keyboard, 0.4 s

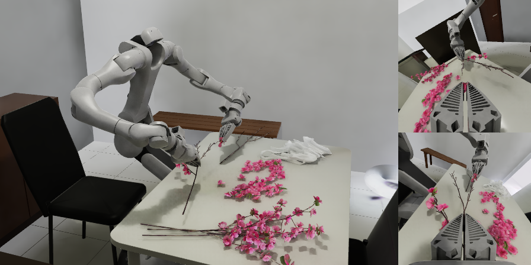R -6 719 1575, 43 64 63, 90 -36 -24, 4. L 113 693 1794, -33 42 -84, -73 44 51, 8. Camera 823, 0 34 94, 100 0 0

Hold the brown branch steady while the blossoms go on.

R> f1 w1 x4 L> a2 s3 x8
